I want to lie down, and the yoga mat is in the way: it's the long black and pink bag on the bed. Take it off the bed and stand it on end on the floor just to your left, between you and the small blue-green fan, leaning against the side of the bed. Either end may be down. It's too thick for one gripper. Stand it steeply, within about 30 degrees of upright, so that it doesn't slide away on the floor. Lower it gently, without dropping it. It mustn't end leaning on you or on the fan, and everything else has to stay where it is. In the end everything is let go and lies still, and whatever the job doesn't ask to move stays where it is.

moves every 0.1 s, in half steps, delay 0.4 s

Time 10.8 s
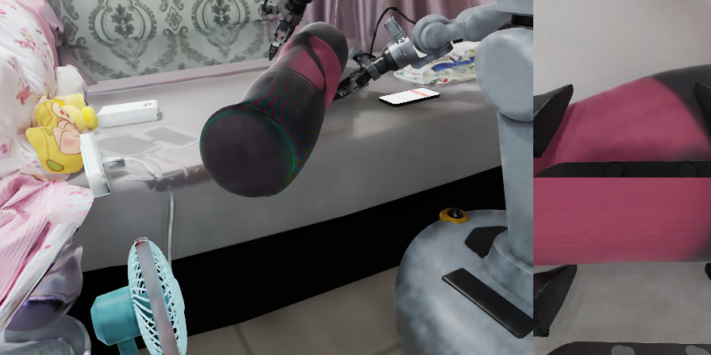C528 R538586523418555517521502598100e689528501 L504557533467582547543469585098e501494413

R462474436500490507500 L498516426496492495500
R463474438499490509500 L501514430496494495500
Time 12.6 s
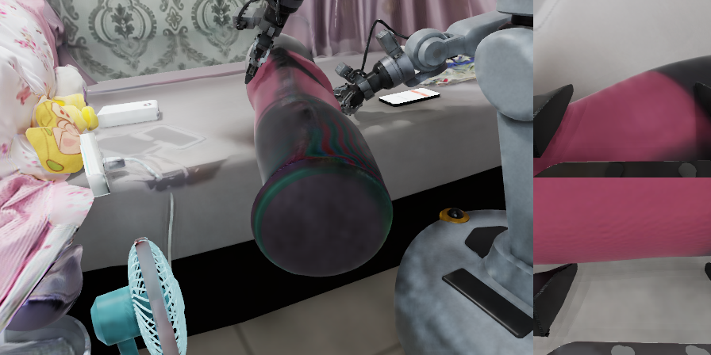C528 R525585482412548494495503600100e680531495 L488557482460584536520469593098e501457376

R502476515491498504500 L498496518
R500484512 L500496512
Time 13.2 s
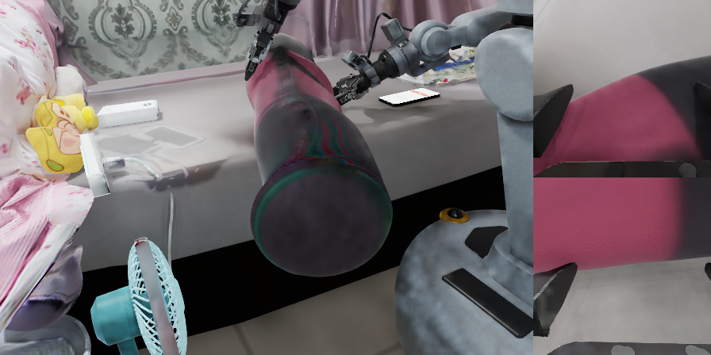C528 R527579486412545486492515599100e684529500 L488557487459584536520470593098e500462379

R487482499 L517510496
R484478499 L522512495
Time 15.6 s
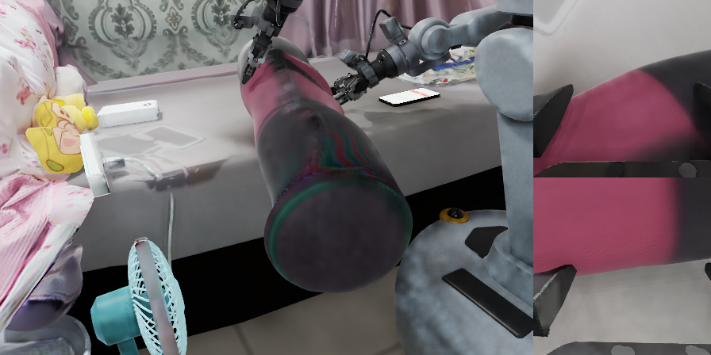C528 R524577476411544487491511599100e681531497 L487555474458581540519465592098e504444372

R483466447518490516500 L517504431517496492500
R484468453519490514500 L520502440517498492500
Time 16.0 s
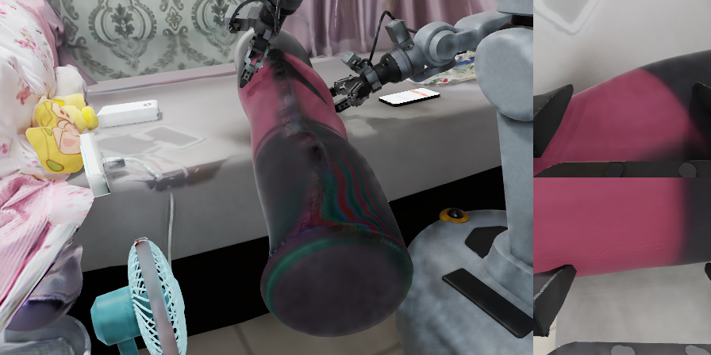C528 R523575468409540488487501599100e680532495 L485553463458578547516456588098e510428369

R486468458521490515500 L517508449520498494500
R487468457520490517500 L517508449520498494500
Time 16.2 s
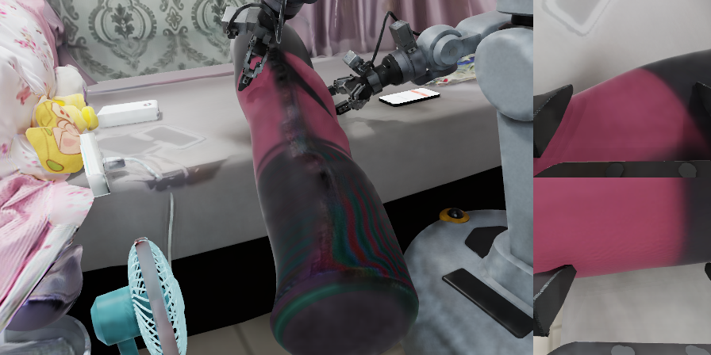C528 R522574464408538489485493599100e679532495 L486552458459575552515449585098e513422367

R486470454520490517500 L517510449519498495500e509514477
R486472454518488516500 L517512449521498496500e507524474
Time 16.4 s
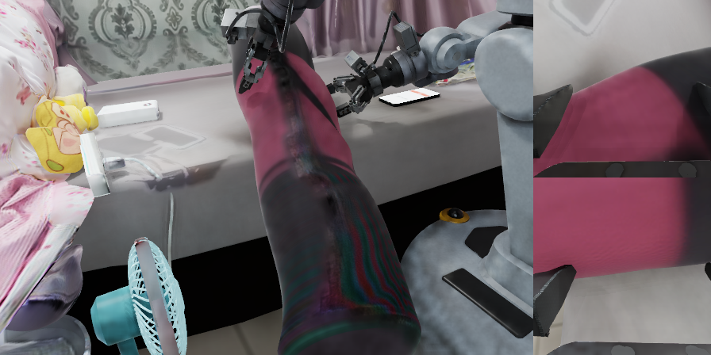C528 R522573462407535490483483597100e678531495 L486551453459570558515442580099e516419366

R488474455518488516500 L517514454523498497500
R488476458520488517500 L516516458523500497500
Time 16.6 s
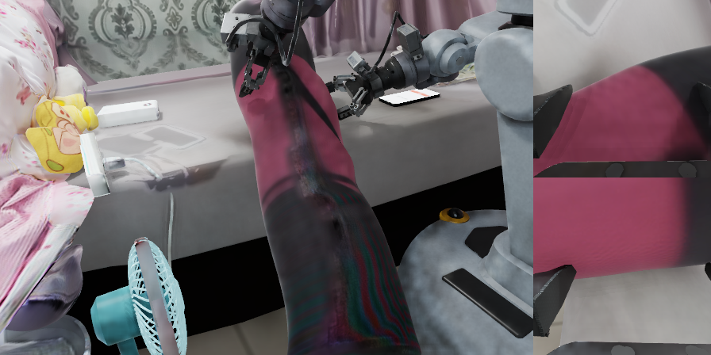C528 R521572460406532490481474595100e677531496 L486551448459565564514435575099e517419365

R491480457518488516500 L517520461520500498500
R492482455518488516500 L519520462520500498500e494550480
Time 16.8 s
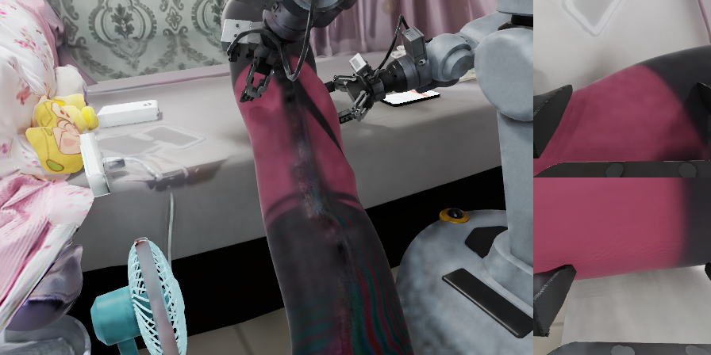C528 R521572457405530490480468593100e677531496 L487551443458562567513431572099e518420364

R492486455518488516500 L519522465522500499500e495558478
R491486457518488516500 L517522468523502500500
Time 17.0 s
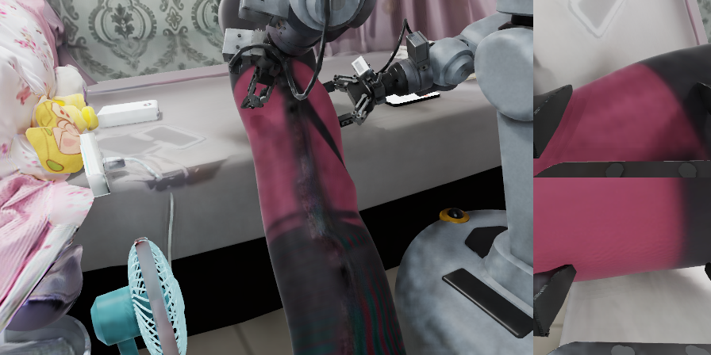C528 R521572455404527489479460589100e675531496 L487552438457555571513425565099e517423362

R492490460518488516500e487506487 L515522472522502502500
R494492461518488516500e489506484 L517524473521502504500
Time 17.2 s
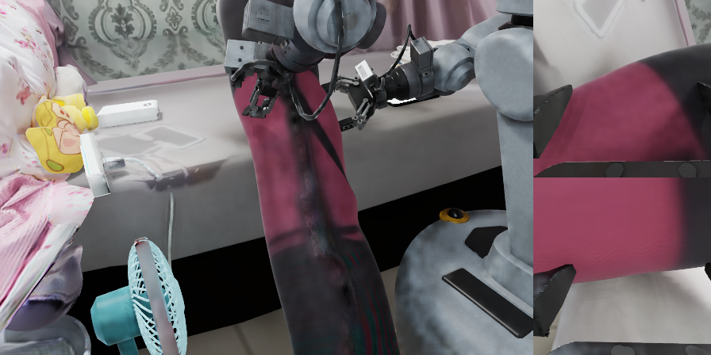C528 R521572451404523488477451584100e674531496 L488554432456548576513420559099e516428361

R495496462517490515500 L516526477521504504500e499576483
R495498462518490513500 L514526478521504504500
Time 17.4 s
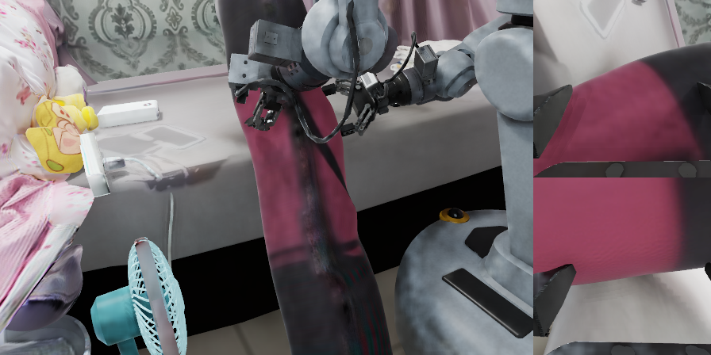C528 R521573449403520486477443579100e673531496 L489556427455542579513415552099e514434360

R494500464518490513500 L512526481523502505500
R493500465518490513500 L509526485524504507500e563578431
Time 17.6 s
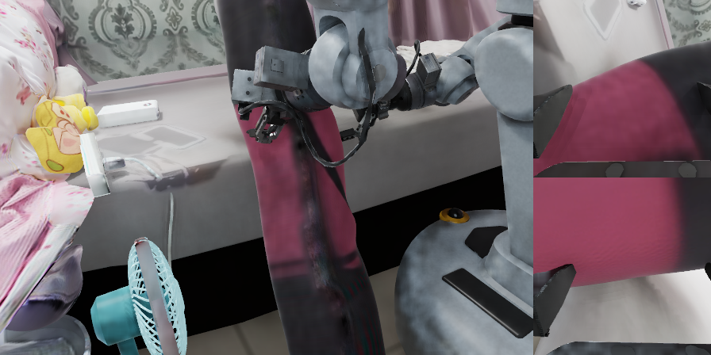C528 R521574447403518484477438575100e672531496 L490558424454537581513413547099e512440360

R494502468518490513500 L508526486524504507500e597580411
R495504466518490513500e484506481 L507528485523502509500
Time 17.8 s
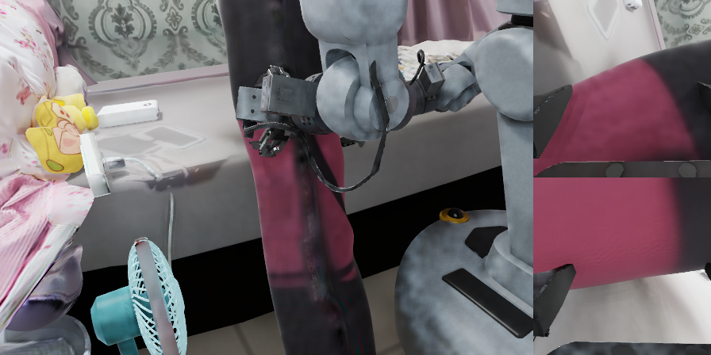C528 R521576444403515483477432570100e671532495 L491561420453531583515410541099e512448359

R494504468515490514500e486508477 L505526491521502508500
R492502471510492511500 L506522494516502508500e578576465
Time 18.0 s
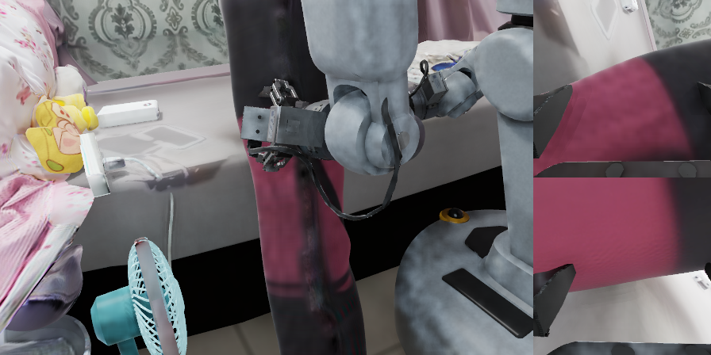C528 R521577442403513481478426564100e669532494 L492564417453524585516408535099e516456354

R491496476509494508500 L504516498515502507500e577562470
R491492476506494509500 L502512501513502506500
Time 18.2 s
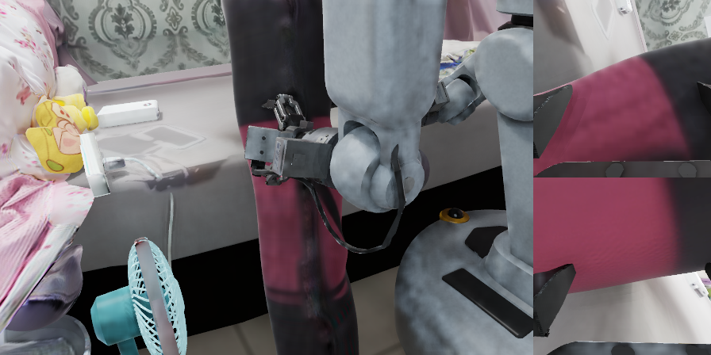C528 R522580440403510479479419556100e668532493 L493568413453514587519405526099e527466345

R491488476506494509500 L501508506510502506500
R494490475505494508500e496506483 L505512503506502501500e547538492
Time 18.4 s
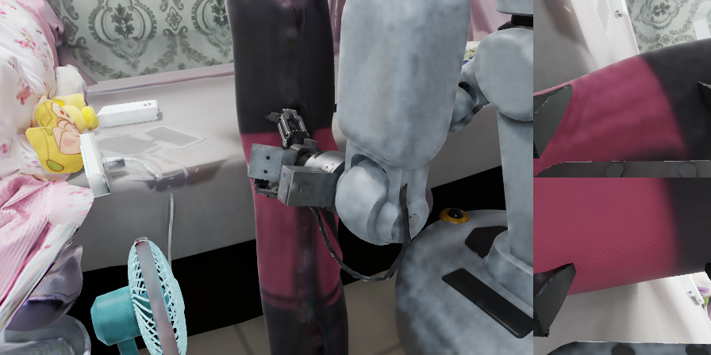C528 R522583439403509478481416551100e667532492 L494571411452509587521404521099e535474341

R496490476503494507500e500508481 L509514501504502500500e554536489
R496488476500496504500 L507512500
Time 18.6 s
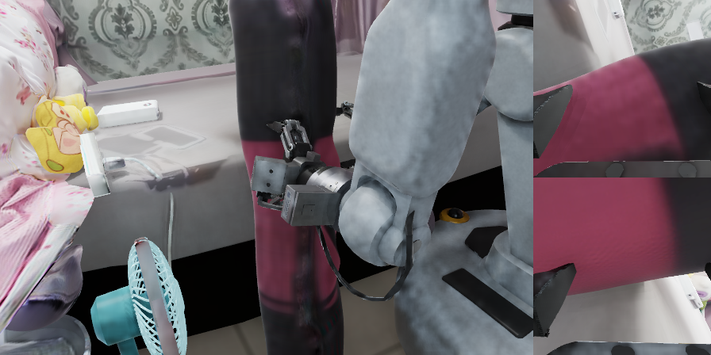C528 R522584439403508477481415549100e666533491 L494573411452505588522404518099e540478339

R495490474501494503500 L509514501503502499500
R495492474502494504500 L511516502e540532499
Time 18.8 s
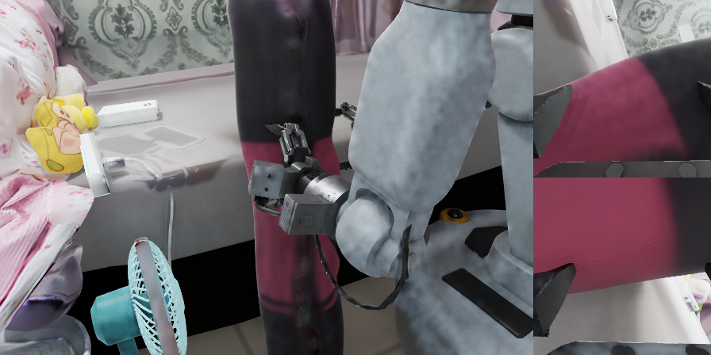C528 R521585439403507476483413546100e665533490 L493573411452500588525404513099e545484339

R497496475504494505500 L513518501503502499500e550538498
R500496474502494504500 L512516500
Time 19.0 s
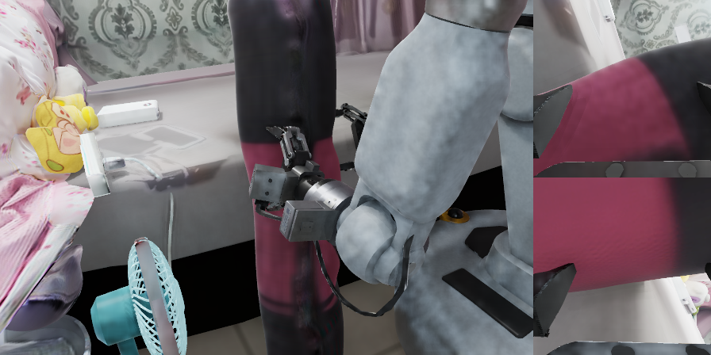C528 R521585439403506476483412545100e665533489 L493574410452499588525404512099e549486338

R501494472e502506485 L512512503
R501494472e504506486 L511508505e512508500
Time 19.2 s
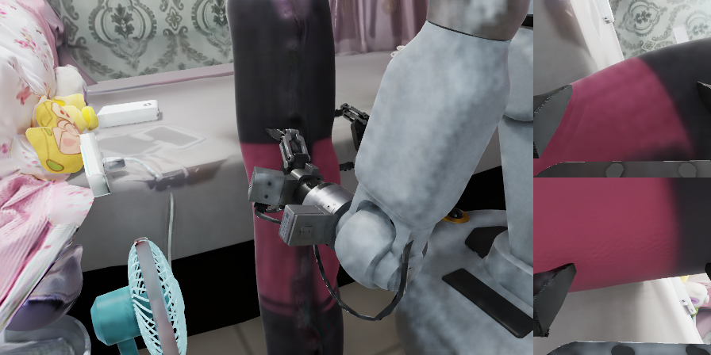C528 R521585439403506476484412544100e665533489 L493574410452497588526404511099e551488338

R501494475 L513508506e512508500
R501494475 L513508506
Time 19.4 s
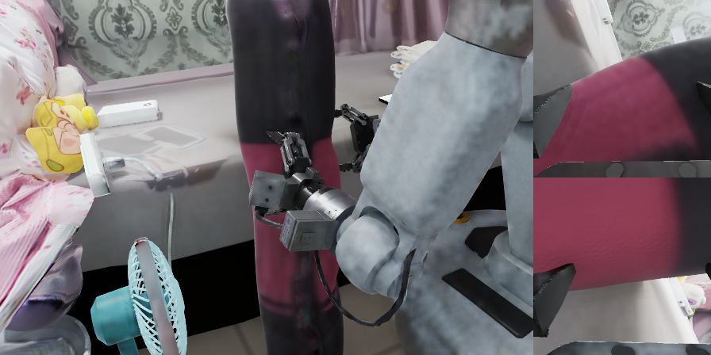C528 R520585439403505476485411543100e664533488 L493575410451496587527404510098e555491338

R501494475 L513508506
R501494475 L513506506
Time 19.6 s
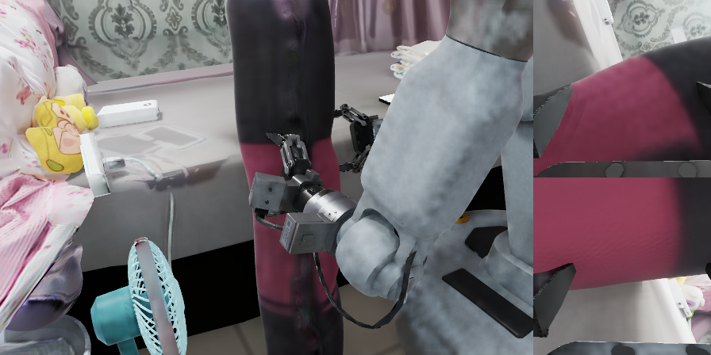C528 R520585439403505476485411542100e665534488 L493575409452496587527404510098e556492338

R501494475 L514506504
R501494475 L514506504
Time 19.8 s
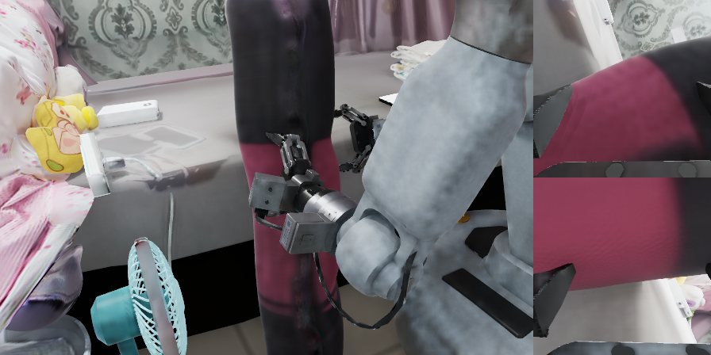C528 R520585439403505476485411542100e665534487 L493576410451496587527404510098e557492338

R501494475 L513506506
R501494475 L513506506
R501494475 L513506506
R501494475 L513506506
R501494475 L513506506
R501498487 L508504502
R498500499 L500500500
R510496504 L496496491e525508497
R520492505 L491494480e534510495
R536480510 L484484462
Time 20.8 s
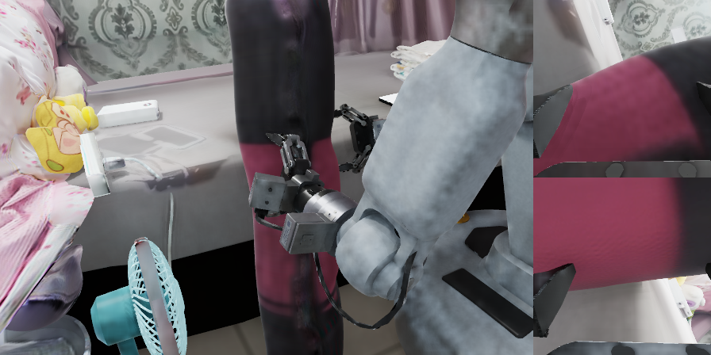C528 R520585438403504475485411543100e665534488 L493576409451496587526404510098e557492338

R543472514e560498518 L483476452
R551456520e572494523 L491466438
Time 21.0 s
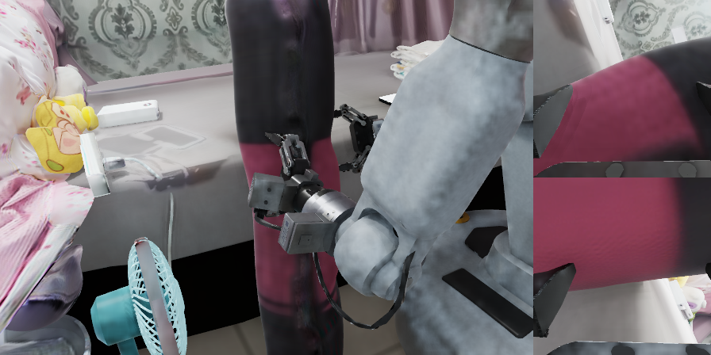C528 R521585439404504474484411543100e665534488 L493575409453497588526404510098e557492338

R553440525 L496456430e529474483
R554424526 L506446422e544466478
